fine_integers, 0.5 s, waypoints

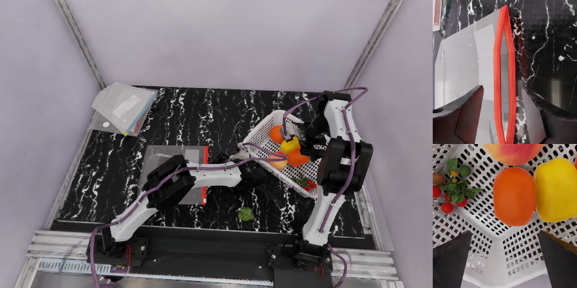R 367 -349 126, -6 25 -97, 98 18 -2, 84. L 302 5 56, 77 44 -46, 2 -74 -67, 49. Camera -188 -42 967, 55 4 -83, 6 -100 0
36686,-34860,12596,-18768,-22363,-2316,8353,30194,516,5617,-22059,3829,-10454,4904

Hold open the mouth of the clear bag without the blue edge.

36680,-34860,12590,-18762,-22351,-2301,8346,30090,752,5944,-21311,4012,-10636,5024
